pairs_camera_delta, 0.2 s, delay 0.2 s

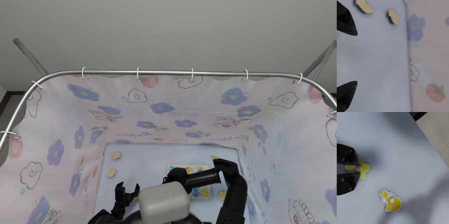R -66 579 1191, -32 72 61, -70 -62 36, 12. L -247 459 1183, 9 -35 93, 99 10 -6, 88. Camera 1343, 0 -49 -87

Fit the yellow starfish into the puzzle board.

R: position x=+15 y=-15 z=-23 rotation rx=-0.1 ry=-3.2 rz=-5.2 grip=-12 | L: position x=+0 y=+0 z=+0 grip=+1
